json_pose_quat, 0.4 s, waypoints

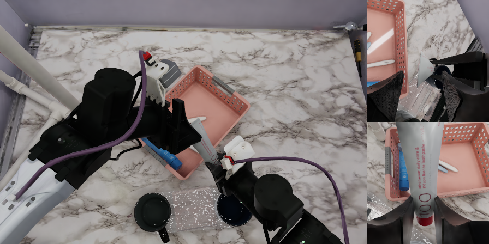R 269 -66 171, 71 61 -34, 66 -75 3, 26. L 315 -4 253, 35 -81 -47, -57 -59 58, 55. Camera 148 0 756, 34 1 -94, 2 -100 0
{"right": {"position": [0.269, -0.066, 0.171], "rotation": [0.190, -0.763, -0.298, -0.541], "gripper": 0.026}, "left": {"position": [0.315, -0.004, 0.253], "rotation": [0.413, 0.837, -0.190, 0.306], "gripper": 0.055}}

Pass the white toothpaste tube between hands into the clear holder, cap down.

{"right": {"position": [0.277, -0.066, 0.192], "rotation": [0.195, -0.745, -0.284, -0.572], "gripper": 0.000}, "left": {"position": [0.325, -0.022, 0.256], "rotation": [0.418, 0.829, -0.193, 0.318], "gripper": 0.054}}
